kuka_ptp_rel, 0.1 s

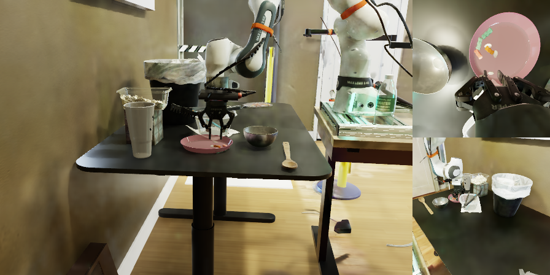R joints 22 38 3 -121 0 160 107, 515 243 30, 1 3 -100, 99 11 1, 36. Camera 328 1552 388, 16 -95 -27, -99 -17 0

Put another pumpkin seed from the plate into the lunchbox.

PTP_REL {A1 0.06, A2 -0.04, A3 -0.06, A4 -0.04, A5 0.11, A6 0.01, A7 -0.10}
GRIP(35.7)
